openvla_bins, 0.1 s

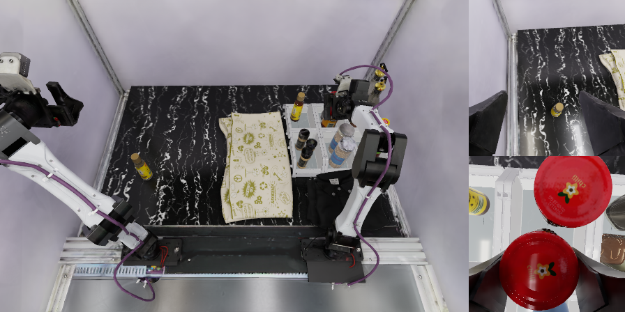R 398 -173 1077, -6 -26 96, 100 -9 4, 66. L -420 -130 638, 10 -66 74, 100 7 -7, 86. Camera 951, -1 -51 -86

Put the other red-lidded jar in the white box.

129 128 128 128 128 128 74 128 128 128 128 128 128 255
